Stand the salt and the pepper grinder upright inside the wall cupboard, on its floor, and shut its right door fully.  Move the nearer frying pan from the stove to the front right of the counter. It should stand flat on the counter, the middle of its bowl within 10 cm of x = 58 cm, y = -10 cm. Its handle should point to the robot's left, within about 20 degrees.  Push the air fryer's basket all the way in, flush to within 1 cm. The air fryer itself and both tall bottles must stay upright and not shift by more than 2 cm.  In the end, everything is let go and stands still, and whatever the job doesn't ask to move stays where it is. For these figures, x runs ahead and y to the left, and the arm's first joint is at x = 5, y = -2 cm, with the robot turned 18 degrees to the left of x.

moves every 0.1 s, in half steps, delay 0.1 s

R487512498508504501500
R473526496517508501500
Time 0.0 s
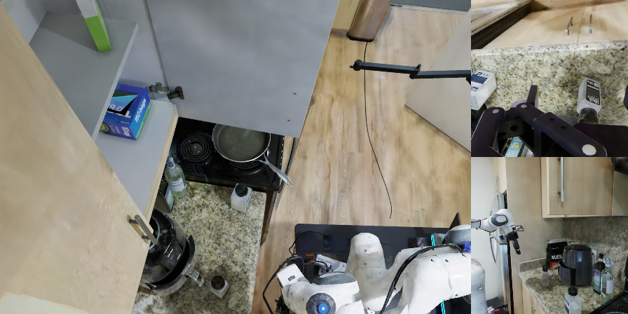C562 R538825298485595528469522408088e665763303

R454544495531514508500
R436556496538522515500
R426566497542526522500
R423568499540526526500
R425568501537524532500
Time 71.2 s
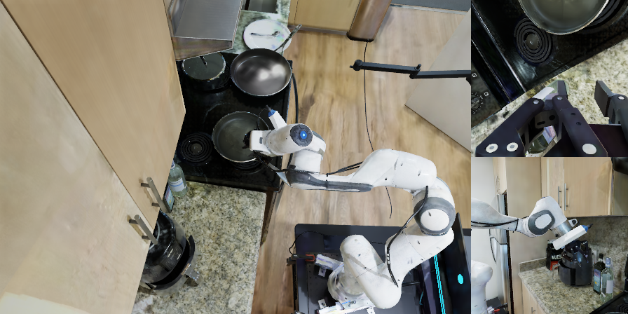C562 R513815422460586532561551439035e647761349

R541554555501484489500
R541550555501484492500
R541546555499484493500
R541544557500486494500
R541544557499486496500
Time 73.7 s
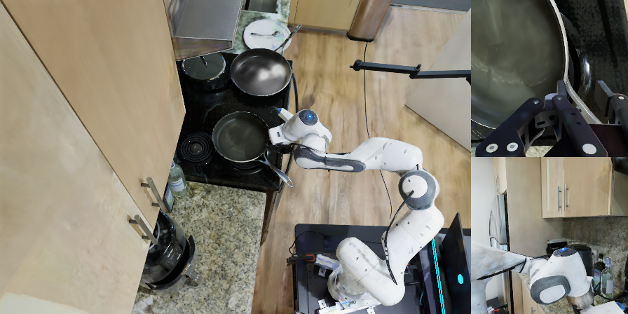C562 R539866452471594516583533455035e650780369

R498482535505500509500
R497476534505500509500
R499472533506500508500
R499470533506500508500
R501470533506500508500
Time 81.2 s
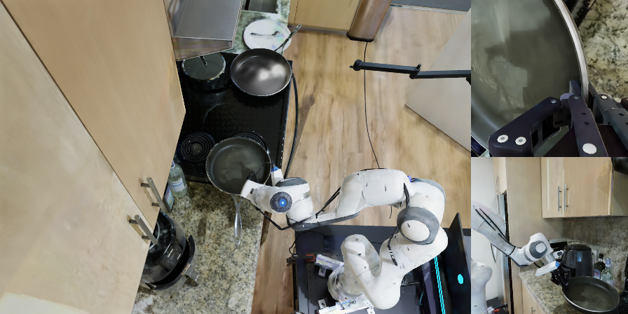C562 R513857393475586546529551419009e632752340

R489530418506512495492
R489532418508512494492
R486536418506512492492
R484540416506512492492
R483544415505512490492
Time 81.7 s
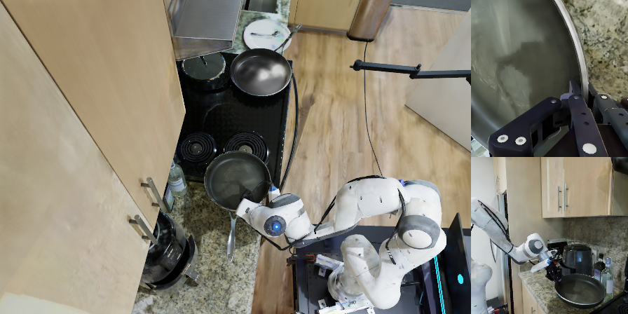C562 R509860376478585548522552418009e628750336

R485548414504512492492
R487552414502512490492
R489556415504512489492e410480440
R493562420504514489492e405482434
R496566430504514489492
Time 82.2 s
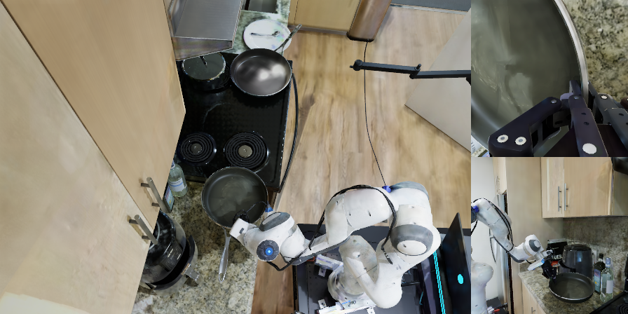C562 R505865359480585549517552416009e619748332

R498562452504512489492
R500560466504510489492
R499556477504508492492
R499550483504508492492
R500546484504508492492
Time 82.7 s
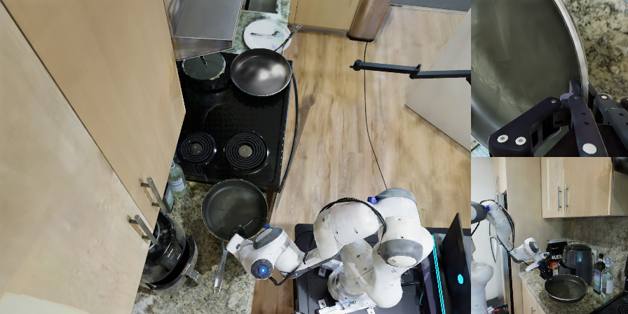C562 R504872350483585550514552416009e610746325

R501544486504508492492
R502536493504506492492
R505536496504506492492
R506538500502506490492
R506540500502506490492
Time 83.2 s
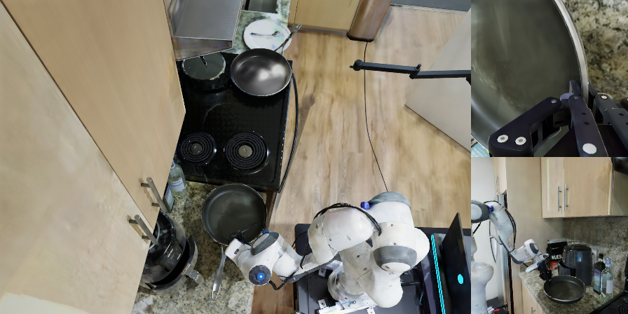C562 R503875347484585550513552416009e605746322

R507542499502506490492
R507540502504506492492
R508534504504506492492
R508530506504506492492
R508526506504506492492
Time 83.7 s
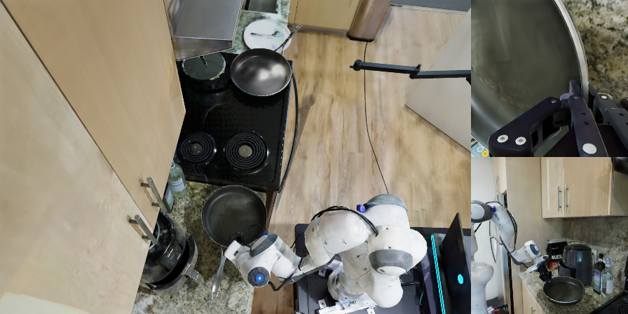C562 R503878347484585550512552416009e603746321

R508524506504504492492
R510522505504504492492
R508522506504504492492
R507516505502502493492
R502508506
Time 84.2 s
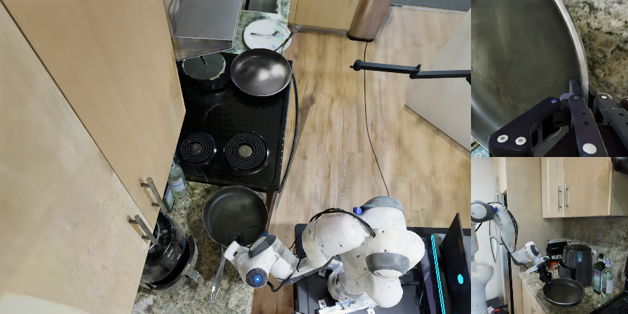C562 R504880347488585551512553416009e600746319

R501500504
R501496502
R503494500
R504496499
R504496499
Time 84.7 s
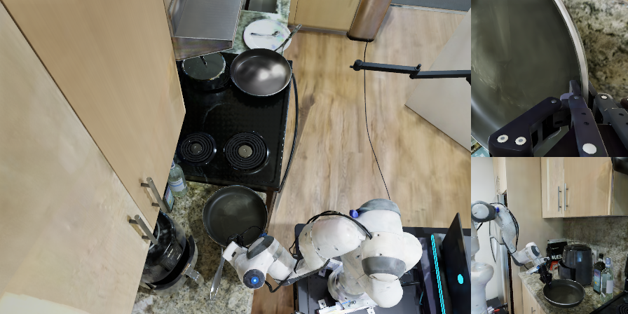C562 R504881347489585552512553416009e598747317

R504496499
R503510500
R503524500
R501546502
R501562502
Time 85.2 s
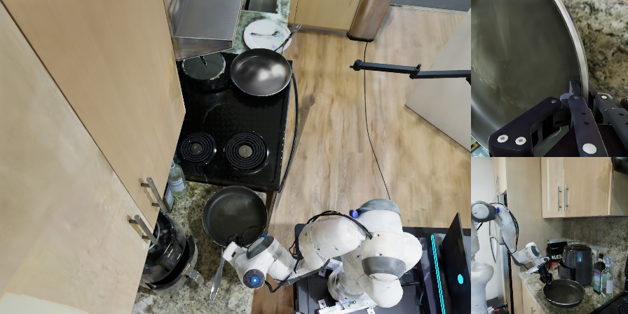C562 R503882347488585551513553416009e596747317

R502564506498500501492
R502564509
R500556513498502501492
R499546514
R496538517
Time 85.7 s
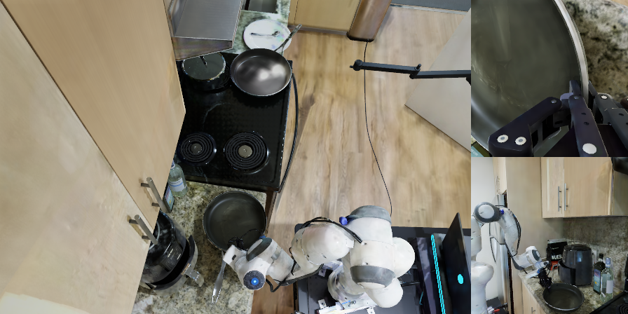C562 R504891345489586549516550415009e590749313

R494532518498504504492
R496528517498504504492
R497528515495504504492
R499530514494506502492
R499528514494506502492
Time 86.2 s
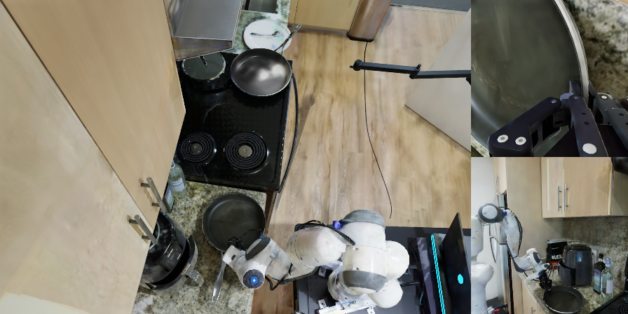C562 R503895346488587547516549414009e586750310

R502522514497506503492
R500518513
R502514512
R503514510
R503514510497504503520
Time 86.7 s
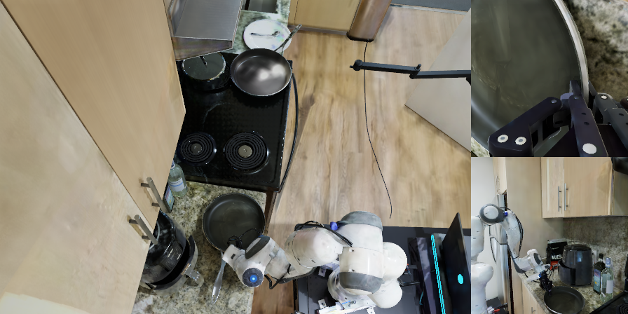C562 R503896346489588547516548414009e584751310

R503512510498504501520
R505512509498504501520
R507510505500502500512
R512514498
R510514494
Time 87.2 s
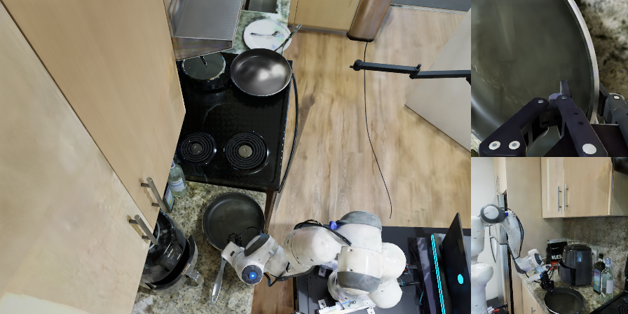C562 R502896348488588547513548413028e583751310

R510512494
R510508494
R508504494
R506500495
R506500495
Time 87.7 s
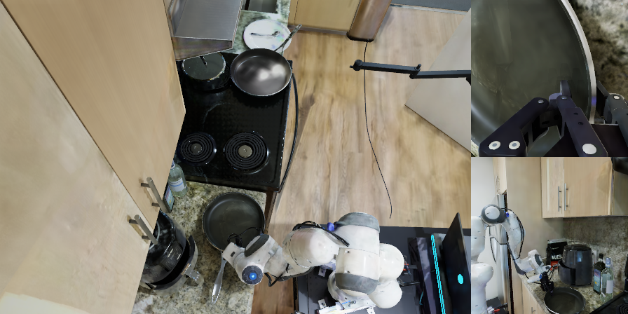C562 R503897348489588547514548413028e583751309

R506500495
R506500495
R506500495
R506500495
R506500495
R506500495
R506500495
R506500495
R508488488
R510474481
R512456471
R515438462
R516416447497502503500
R517402439494504505500
R512398424487512516511
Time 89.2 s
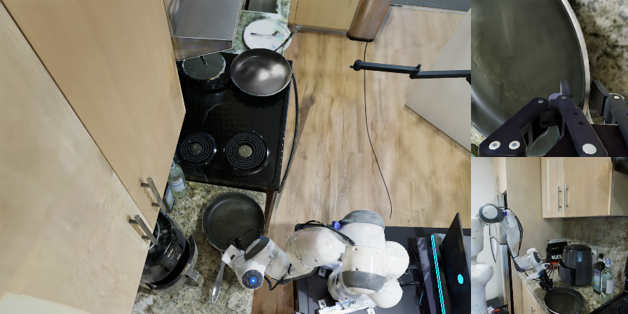C562 R502891344487586549514550415028e589749312

R509402414482518525511
R504416408479524534530
R499426409478526536521
R493436414479526541536
R487440417482526541529
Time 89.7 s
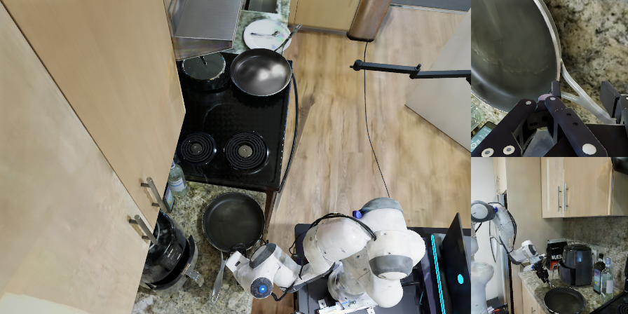C562 R499878329475587542492541409058e602746318

R480444417481526542517
R472448414481526542506
R460454419479526544500
R452460425481524545500
R439464434482524547500
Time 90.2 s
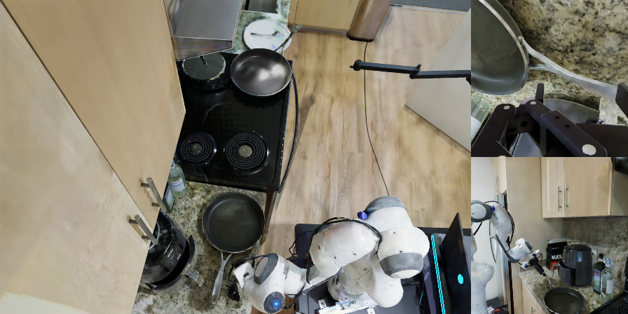C562 R493872314458583537467524409075e605746318

R428470443483524545500
R414484457484522543500
R402496468487520540500
R397510490492514528500
R403518503497510518500
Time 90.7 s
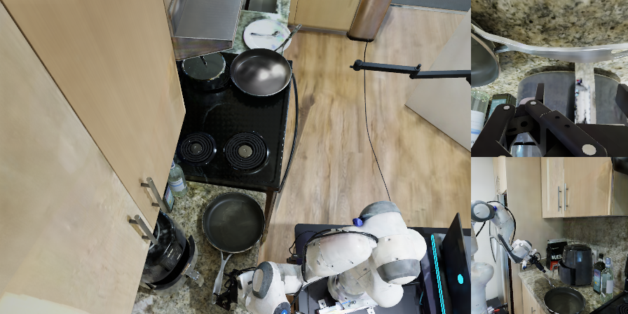C562 R482869307442573535451502413075e600746314

R421514509501504510500
R432512518501502504500
R441506523
R447502524
R453498522
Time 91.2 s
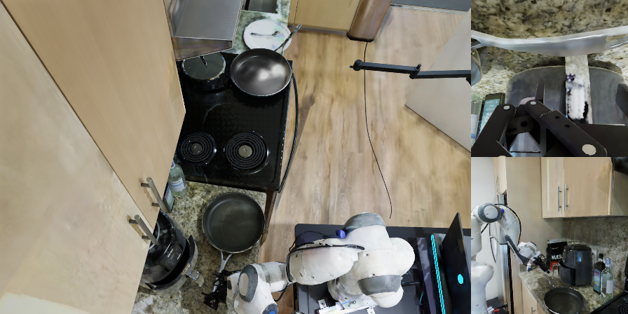C562 R472874309441572536449501414075e590749308

R460496518
R463496515
R465496514
R465496514
R465496514
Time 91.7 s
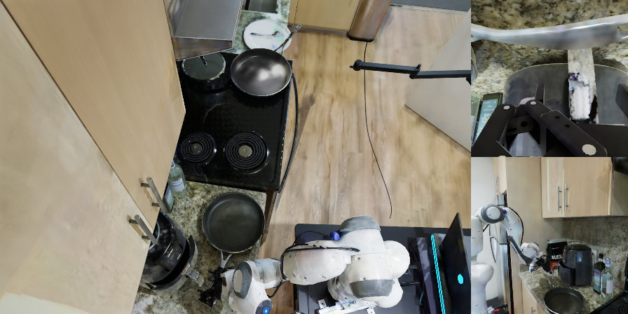C562 R469875312441572536449501414075e586750306

R468494511
R471492509
R477490507
R480488504
R481486505
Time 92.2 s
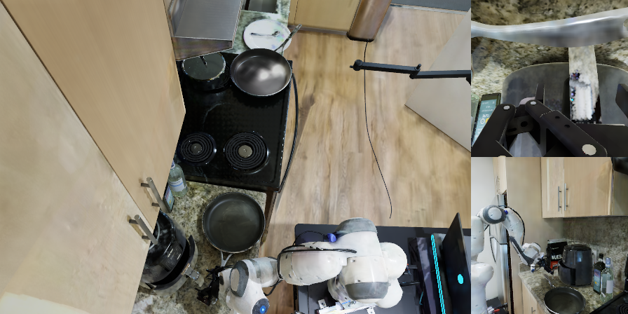C562 R467876313441572536449501414075e584751305

R481486505
R483488504
R490494503
R496498501
hold
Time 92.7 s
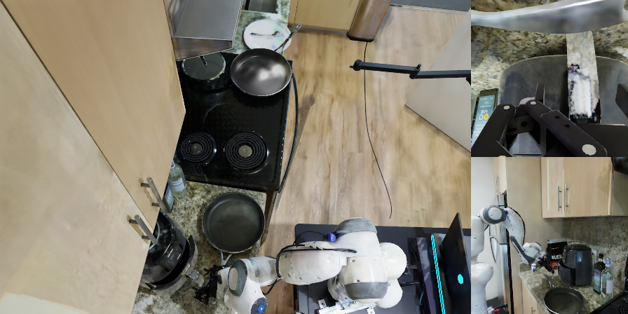C562 R464874313440571536449500414075e583751305

hold
hold
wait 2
R498500501501500502460
R497500503501500502460
R497500503501500502460
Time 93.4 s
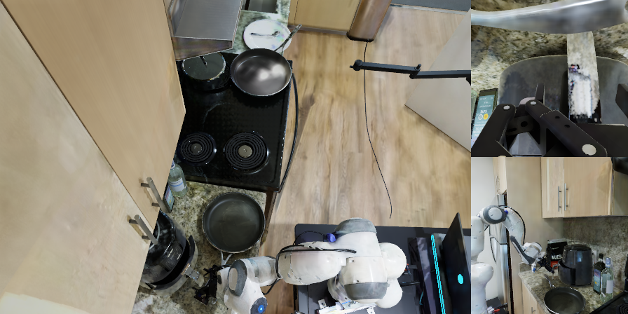C562 R464874313440571536449501414061e583751305

R497500503500502500460
R497500503498502501460
R498500504498502501465
R497502500500508500468
R496500498500512500468
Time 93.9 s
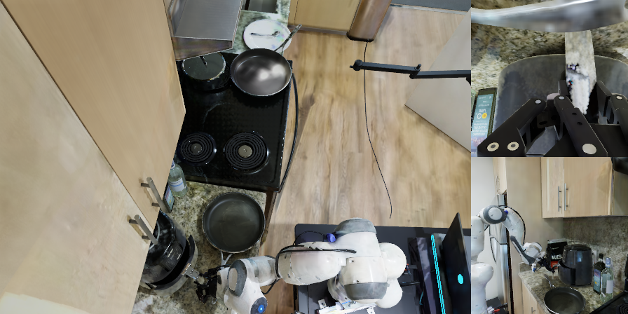C562 R464874313439571536450501414032e583752305

R493500495500516500468
R491500492500520500490
R489494499502516499490
R487488506502512499490
R485482513502508499490
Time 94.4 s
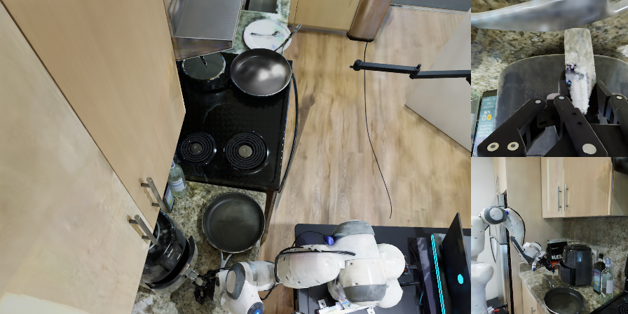C562 R462874312441571539444499417032e582752304

R483478517504506499490
R480474522504506499490
R476472528504504499490
R473472530
R470472533
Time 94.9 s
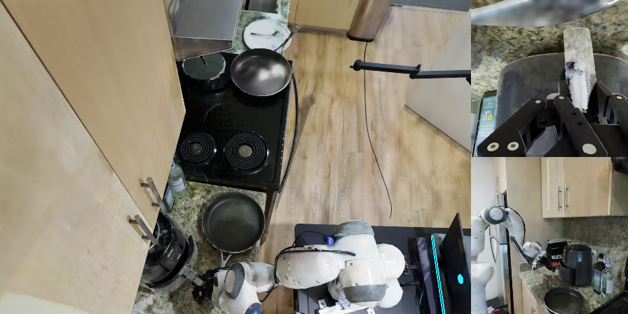C562 R462873312442572539443498418032e582752304

R467472536
R463472537
R463472537506500500490
R462472535
R462472535
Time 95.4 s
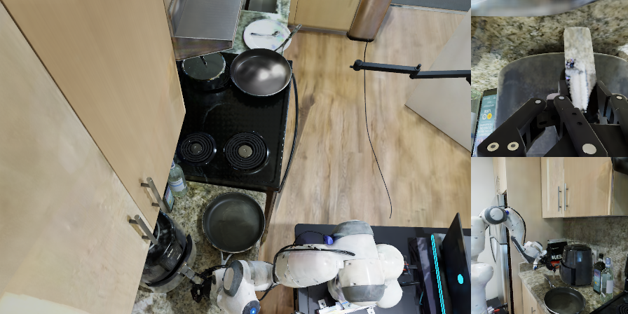C562 R460873314442572538443499418032e581752304

R462472535
R459472535
R459472535506500500490
R462474535506498500490
R466476537
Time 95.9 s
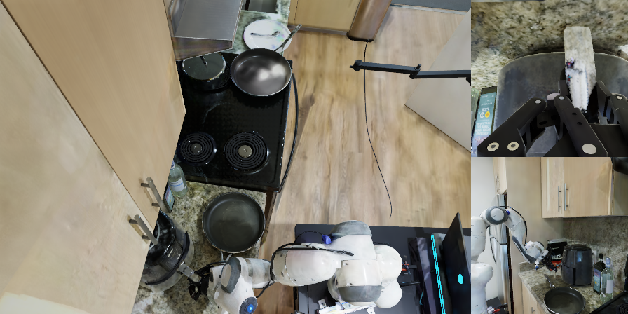C562 R458872316442572538444499417032e580753304

R466478537504496502490
R467480538504496502490
R467480541505494503490
R466480544507494502490
R466480544507494502490
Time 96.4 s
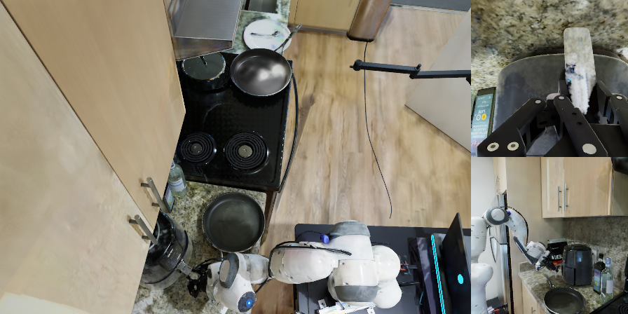C562 R457873318441573535447498415032e578754304

R465480545508494504490
R463484547508494504490
R463484547508494504490
R462486545507496505490
R462488545507498505490
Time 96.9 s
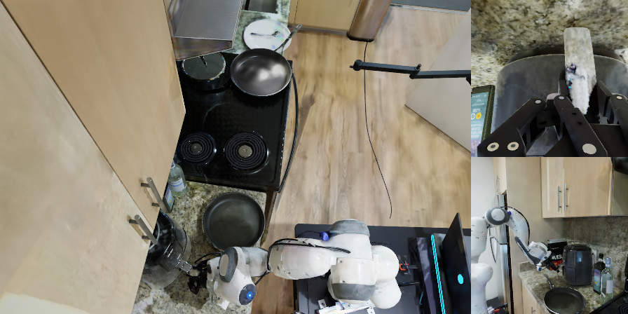C562 R456873320440573532452499412032e577754305

R462488542507500505490
R463490539507502505490
R463490539508504506490
R463490539508504506490
R463490539507504505490
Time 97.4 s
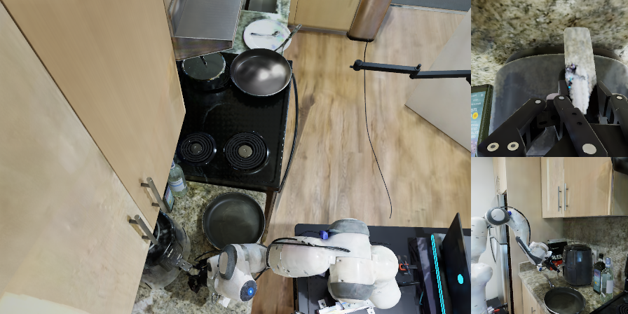C562 R456873320439573530454498411032e577754305

R464490538508504504490
R464490538508504504490
R464490538508504504490
R464490538508504504490
R464490538508504504490
R478494521508504504490
R494500505508504504490
R494500505508506504490
R495500504508506504490
R495500504507504505540
R497500505505504503540
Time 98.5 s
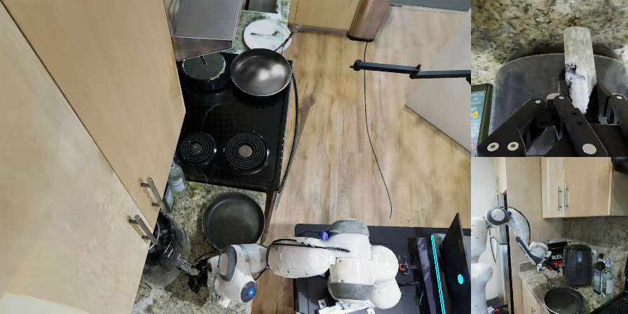C562 R456873320439573531453498412032e577754305

R498500504505504503540
R500498500504504502536
R513490484504502502524
R525482474501502502512
R544468463
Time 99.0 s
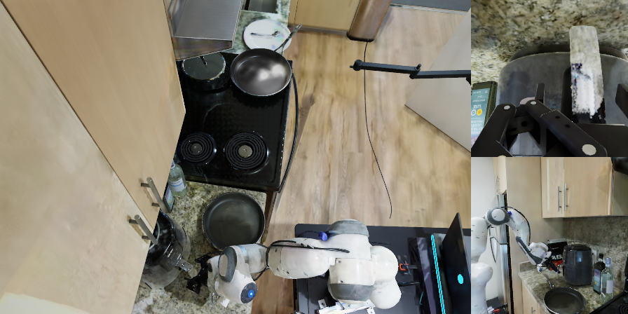C562 R456874321439571534452501412075e578754305

R565452456
R582432452
R597418450
R607406449499500498510
R612400450499500498510
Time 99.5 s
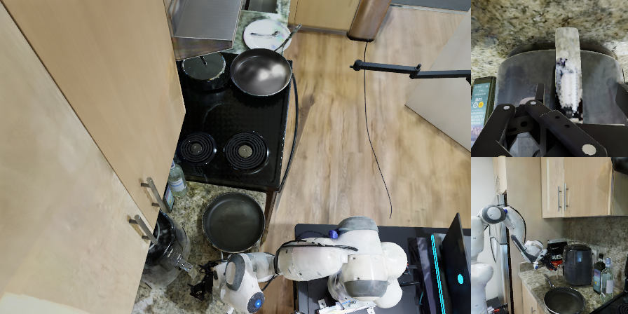C562 R462866314437570535451500413075e588750308

R603412458499498496512
R589428466
R570456480
R553478489
R540492492
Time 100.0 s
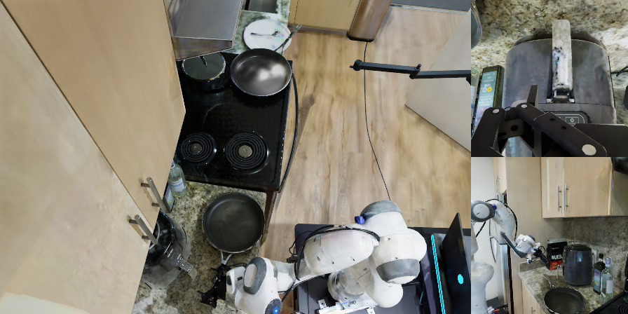C562 R472854309437569534452499413087e603746316

R533498493
R529496491
R528494492
R525492492
R520492496
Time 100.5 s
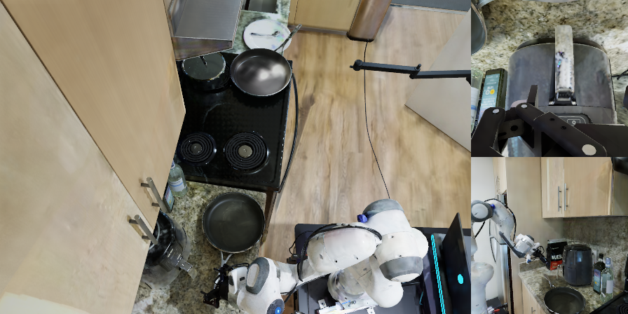C562 R475854308438571535451500413087e605746317

R514492498
R506496500
hold
R496502501
R494504500
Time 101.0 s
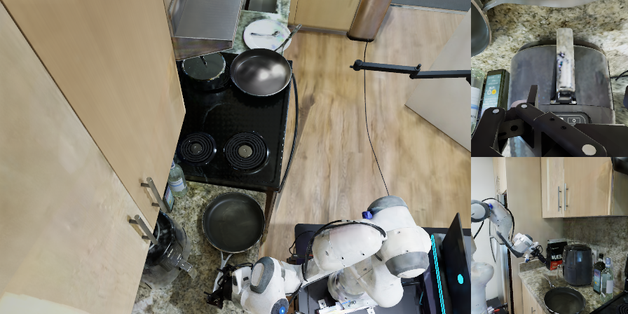C562 R477853308438571534452500412087e608746319

R493504501
R493504501
R493504501
R493504501
R494504500
R494504500
R493504501
R494504500
R493504501
R494502500
R494500500
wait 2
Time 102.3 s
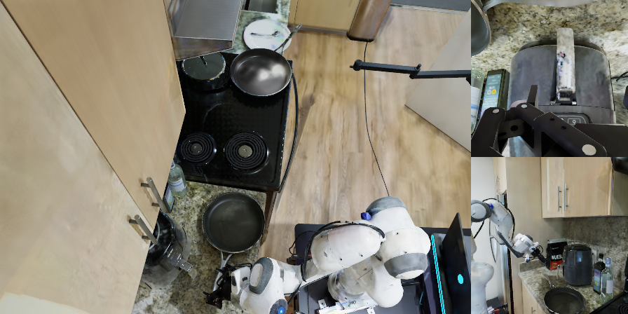C562 R476853308439571535452501412087e607746319

hold
hold
hold
hold
hold
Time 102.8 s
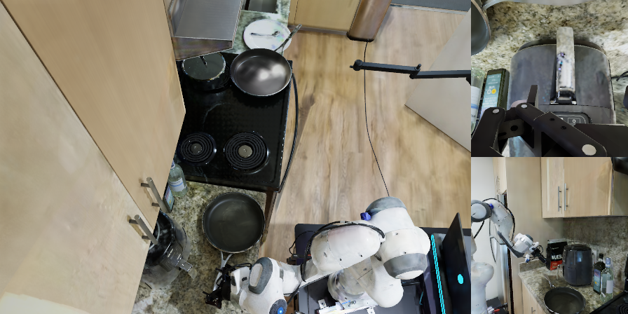C562 R476853308439571535452501412087e607746319

hold
hold
hold
hold
hold
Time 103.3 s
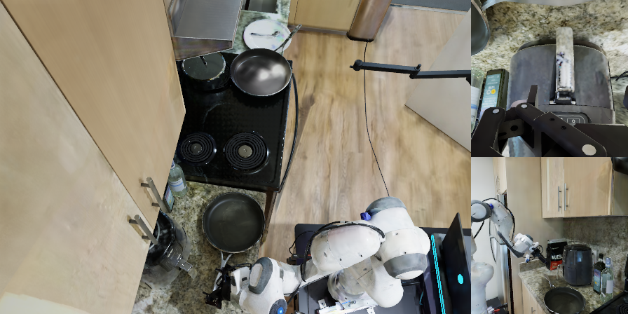C562 R476853308438571534452501412087e607746319

hold
hold
hold
